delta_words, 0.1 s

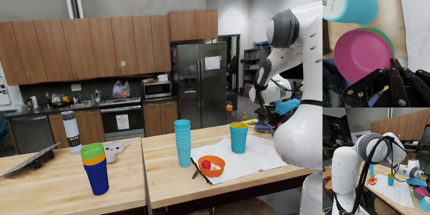R 623 410 894, 23 97 8, -93 25 -27, 3. Camera 491, -2 24 97, 100 9 0

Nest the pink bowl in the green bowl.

R right 2 down 3 away 1 cw 1 tipright 1 close 3
